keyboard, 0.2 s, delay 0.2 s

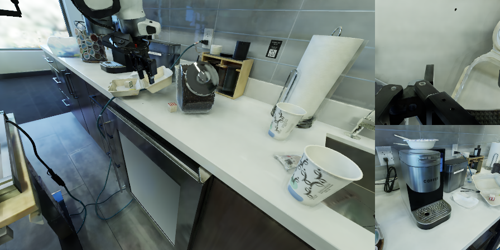R -156 193 623, 12 97 22, -77 -5 64, 64. Camera 298, 5 55 84, 100 -9 0

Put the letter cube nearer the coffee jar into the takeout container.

> d22 f6 s19 k1 e4
